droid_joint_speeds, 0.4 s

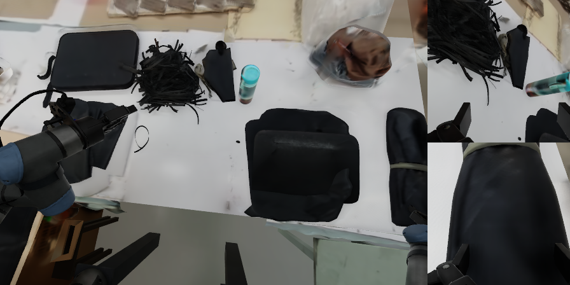R joints -145 -137 -79 -28 117 -45, 462 -983 57, 59 -5 -81, -8 -100 1, 87. L joints -84 -96 -110 -20 63 -35, 660 123 316, 66 -38 -64, 23 -72 66, 88. Camera 467 -195 870, 22 7 -97, 11 -99 -4

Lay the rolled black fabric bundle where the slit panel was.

[-0.09, 0.05, -0.09, -0.03, 0.06, -0.12, 0.00, 0.00, 0.00, 0.00, 0.00, 0.00, 0.00, 0.00]
